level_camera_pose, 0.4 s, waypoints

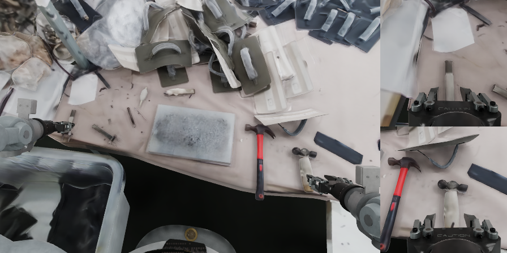R 399 772 181, 2 87 50, 100 0 -3, 56. L -464 847 397, 4 87 50, 100 0 -8, 43. Camera 870, 0 91 42, 100 0 0
R600693295502587550600500497056 L384712349504587550600500492043

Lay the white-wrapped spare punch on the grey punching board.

R600693295502587550600500497057 L384715351504586550600500492000
